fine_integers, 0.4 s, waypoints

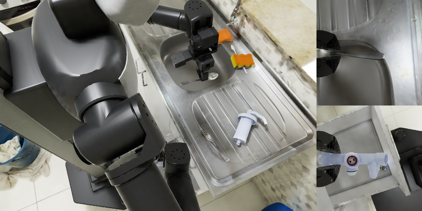R 139 -205 -158, -2 9 -100, 34 94 7, 23. L 428 40 41, 13 -3 -99, 10 100 -2, 10. Camera 23 -383 819, 19 43 -89, 91 -40 0
13940,-20488,-15818,-5342,-30542,-1286,2325,42849,3954,4115,1415,30081,-369,967

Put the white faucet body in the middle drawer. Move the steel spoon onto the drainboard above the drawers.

14255,-19820,-28607,-2651,-31197,-1816,0,40357,-6200,3844,2426,29590,-188,0
